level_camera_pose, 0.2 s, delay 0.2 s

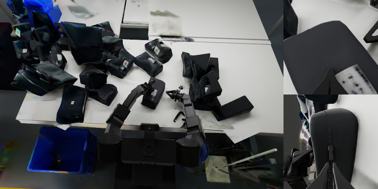R 215 1268 696, -85 21 48, 19 98 -8, 7. L 90 1237 721, 60 65 46, 59 3 -81, 0. Camera 1331, -1 88 47, 100 1 0
R554817424415521548519598492007 L522809430560565546559503419000

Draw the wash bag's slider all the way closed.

R552813422423528558535594502000 L523811429555573540560500420000
